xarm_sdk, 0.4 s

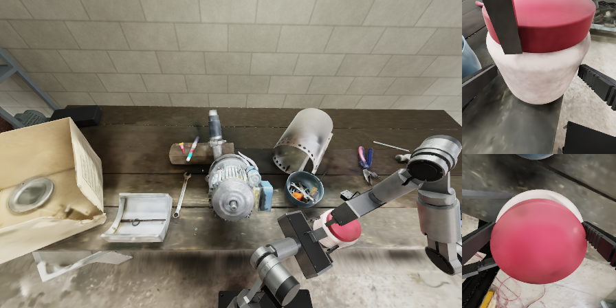R 370 -161 116, -1 1 -100, 38 -93 -1, 90. L 336 -122 77, 28 -82 -50, -95 -32 0, 89. Camera 204 208 701, 59 -2 -81, -1 -100 2
right.set_servo_cartesian([369.5, -161.0, 116.4, -179.4, 0.1, 22.1])
right.set_gripper_position(830)
left.set_servo_cartesian([335.6, -121.9, 76.8, -179.4, -59.8, -71.7])
left.set_gripper_position(821)

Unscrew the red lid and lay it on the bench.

right.set_servo_cartesian([366.1, -155.4, 116.3, -179.9, 0.1, 40.7])
right.set_gripper_position(550)
left.set_servo_cartesian([335.4, -121.7, 76.9, -179.3, -59.8, -71.8])
left.set_gripper_position(750)
